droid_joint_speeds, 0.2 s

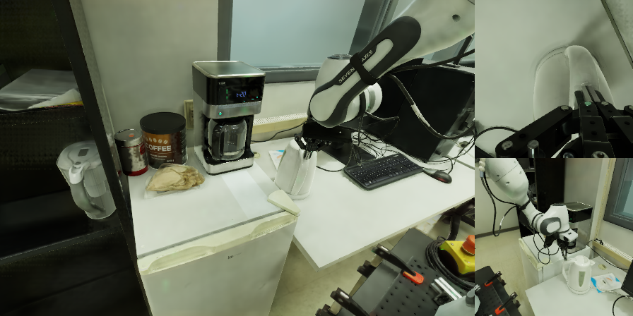R joints 2 16 -15 -132 -3 156 38, 544 -135 238, 10 -10 -99, 71 71 0, 0. Camera 162 498 659, 65 -53 -55, -59 -80 7

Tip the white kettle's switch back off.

[0.02, -0.08, -0.02, 0.00, -0.03, -0.08, 0.01, 1.00]
